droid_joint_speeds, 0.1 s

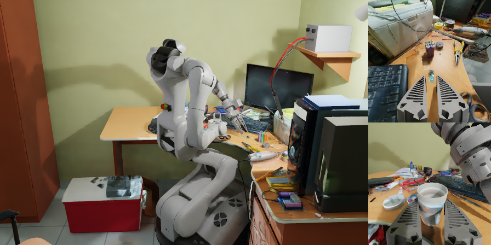R joints -110 -13 -22 -117 -8 -17 30, 151 121 51, 55 76 -35, 81 -59 0, 78. L joints 2 39 117 -81 -60 9 -32, 293 -16 36, 9 -64 -76, -99 -14 -1, 34. Base. Camera -1289 -1385 848, 58 74 -34, 78 -62 0

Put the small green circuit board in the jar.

[0.00, 0.00, 0.00, 0.00, 0.00, 0.00, 0.00, 0.69, 0.05, -0.18, -0.03, 0.11, -0.02, 0.04, 0.04, 0.71, 0.000, 0.000, 0.00]
